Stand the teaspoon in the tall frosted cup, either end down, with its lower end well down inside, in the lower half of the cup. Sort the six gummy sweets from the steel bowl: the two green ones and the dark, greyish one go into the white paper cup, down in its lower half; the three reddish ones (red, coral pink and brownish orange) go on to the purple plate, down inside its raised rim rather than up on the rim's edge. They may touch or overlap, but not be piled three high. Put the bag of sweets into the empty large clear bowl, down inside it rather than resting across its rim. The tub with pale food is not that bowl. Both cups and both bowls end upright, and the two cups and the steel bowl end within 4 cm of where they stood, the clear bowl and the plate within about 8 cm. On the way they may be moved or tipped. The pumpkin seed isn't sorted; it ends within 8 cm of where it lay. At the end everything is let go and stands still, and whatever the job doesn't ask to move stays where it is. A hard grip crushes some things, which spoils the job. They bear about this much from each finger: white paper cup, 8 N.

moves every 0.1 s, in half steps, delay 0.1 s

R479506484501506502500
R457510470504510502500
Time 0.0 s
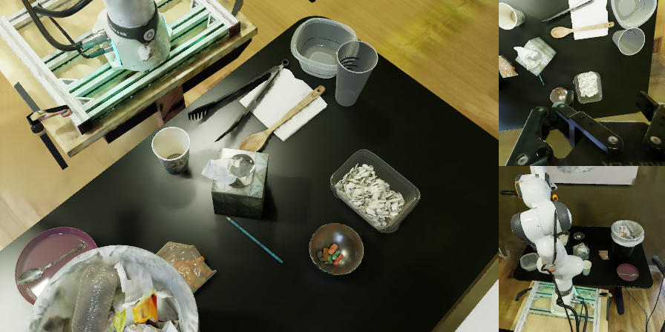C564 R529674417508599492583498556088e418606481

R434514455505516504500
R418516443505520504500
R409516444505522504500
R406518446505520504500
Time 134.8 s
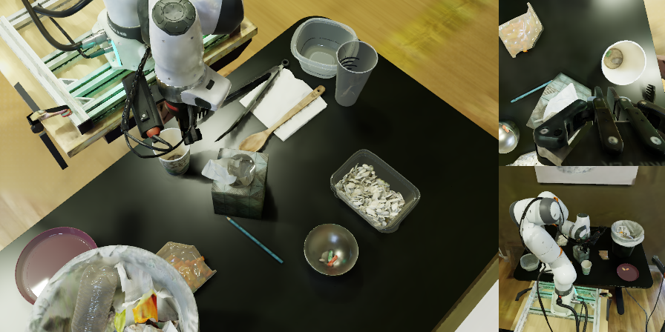C564 R463745384496600494462504592015e441607476

R587472442503486505500
R590480440503488505500
R595490440504488502500
R597494439504488500500
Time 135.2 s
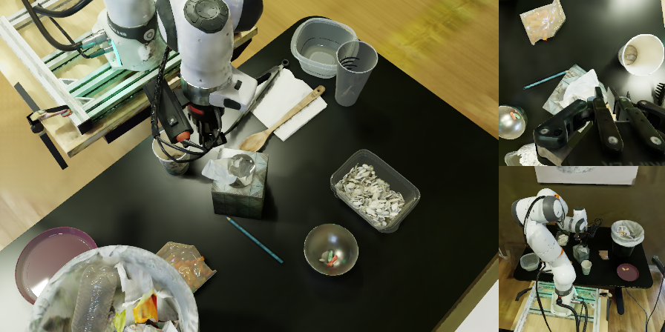C564 R473740377492599490453505588015e442606471

R598502438504488500500
R597506436504488500500
R599512435504488500500
R601516434503488498500
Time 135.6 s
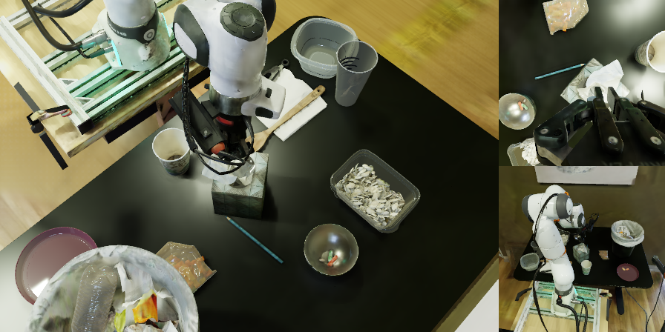C564 R485740370489599487445505583015e439607457

R601524434504490495500
R600530433504490495500
R599538435505490497500e477558342
R594544436504490500500e495564352
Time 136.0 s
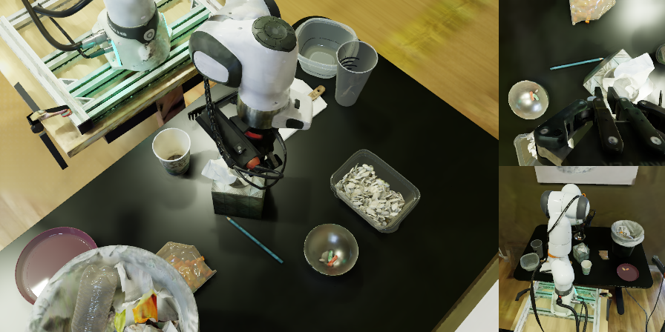C564 R495742363491598485439506579015e434609441

R590552436501490502500
R586556436499490503500
R582562434498490504500
R579568433499490505500
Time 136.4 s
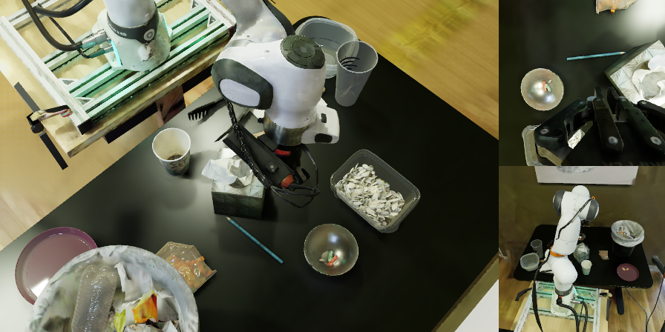C564 R507746356492598484432507573015e434616426

R576572432497490506500
R575576433497490506500
R573582434496490505500
R571584435494490506500
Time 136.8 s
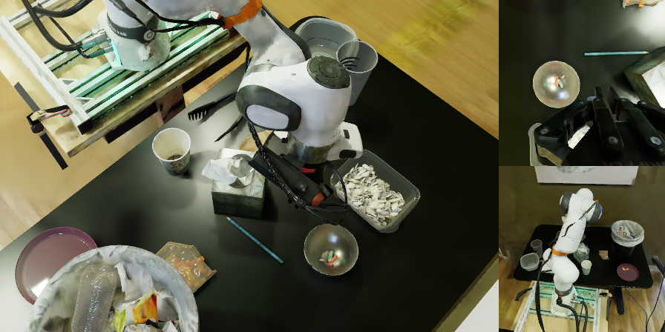C564 R519753349493598481425507566015e439625414

R568588435494490506500
R567590436493490508500
R549574449495494507500
R544574452495494507500
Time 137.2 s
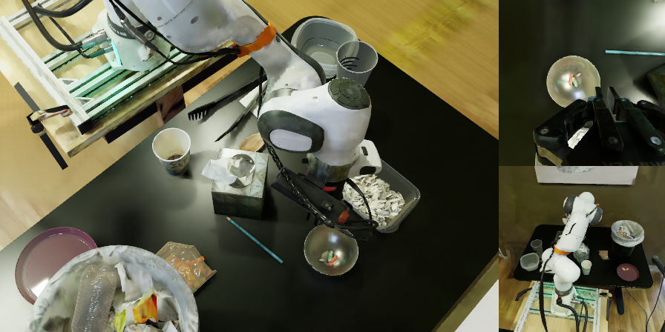C564 R529761343494598479421508561015e444634407

R537568453494492506500
R533566453492492507500
R524558461495494507500
R522556466495494507500
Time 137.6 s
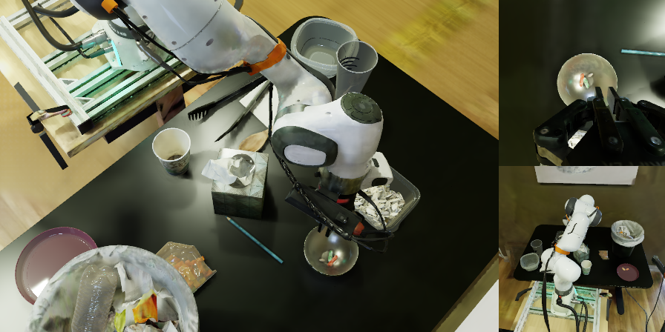C564 R533765340495597478419509558015e448640403

R519554468495494507500
R514552469495496507500
R512550472495496507500
R510548473495496507500
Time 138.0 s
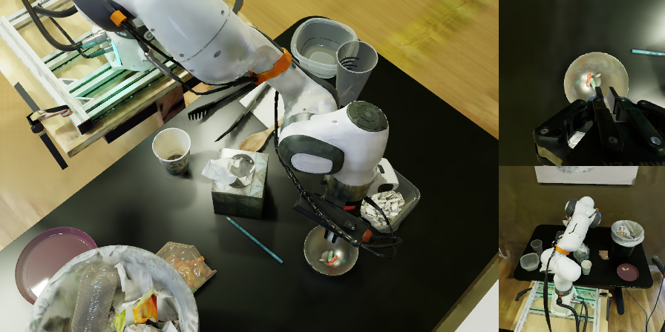C564 R537769337495597477418509556015e450644401

R510548473493496508500
R508548474493496508500
R507546475495498507500
R504542479495498507500
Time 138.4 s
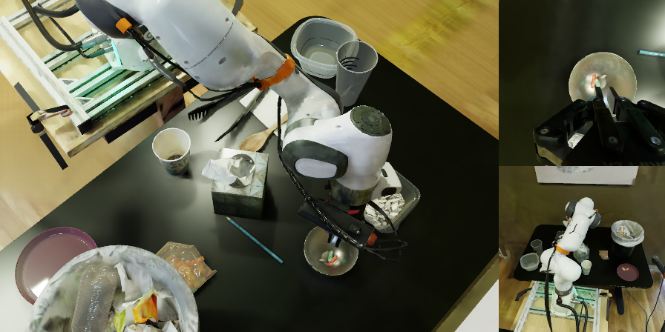C564 R539771336496597476416510554015e452647400

R501538481495500507500
R497536483495500507500
R495534484495500507500
R494534485495500507500
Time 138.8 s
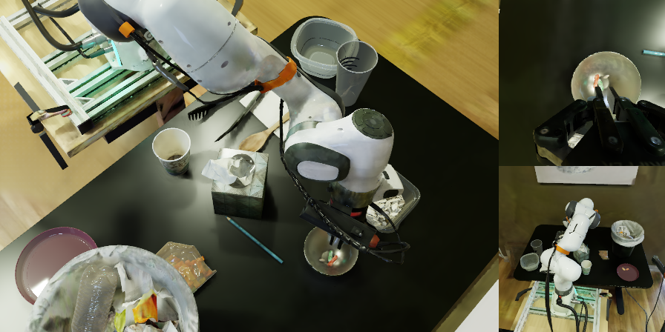C564 R540771335496597476416510554015e452648400

R494534485495500507500
R496530489497500506500
R500522493
R501510495
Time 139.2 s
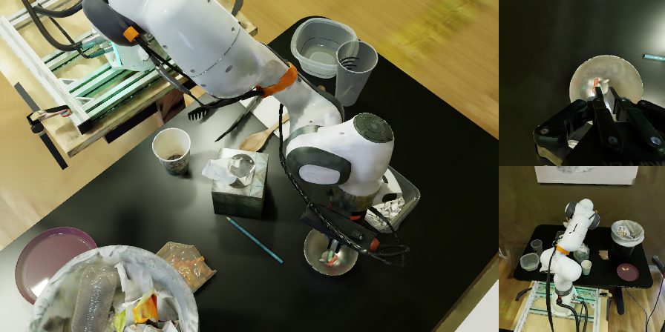C564 R539775334493596474415508552015e454650399

hold
R499494498
R498494501
R497494502
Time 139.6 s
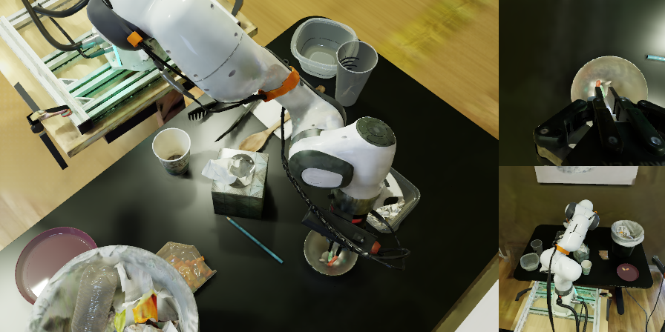C564 R539776333493596474416508553015e455652399

R496496505
R496496505
R496496505
R496496505
R496496505
R496496505
R496496505
R496496505
R498498504
R497498502
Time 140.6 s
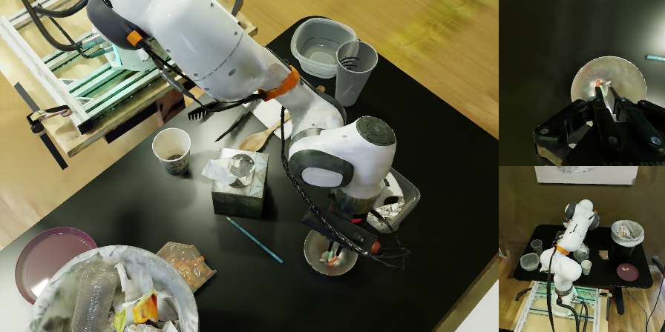C564 R539776333493596474416508553015e455652399

hold
hold
hold
hold
